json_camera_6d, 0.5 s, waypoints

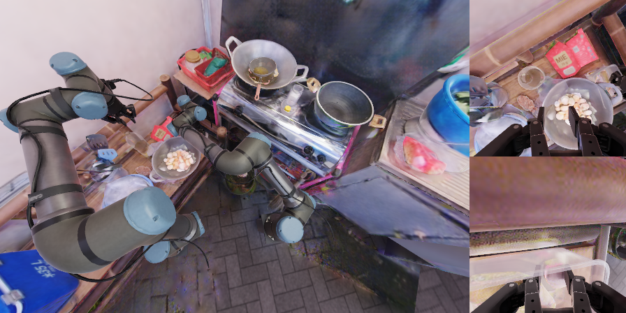R -245 -137 1080, 17 59 79, 81 37 -46, 38. L -514 -168 715, -9 31 95, 89 -40 22, 38. Camera 984, 5 -39 -92
{"right": {"position": [-0.245, -0.137, 1.080], "rotation": [0.563, -0.715, 0.415, 0.808, 0.370, -0.459], "gripper": 0.038}, "left": {"position": [-0.514, -0.168, 0.715], "rotation": [-0.442, -0.864, 0.242, 0.893, -0.396, 0.215], "gripper": 0.038}}

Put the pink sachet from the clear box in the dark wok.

{"right": {"position": [-0.241, -0.134, 1.076], "rotation": [0.563, -0.715, 0.415, 0.807, 0.368, -0.462], "gripper": 0.044}, "left": {"position": [-0.514, -0.168, 0.715], "rotation": [-0.442, -0.863, 0.243, 0.893, -0.396, 0.215], "gripper": 0.038}}
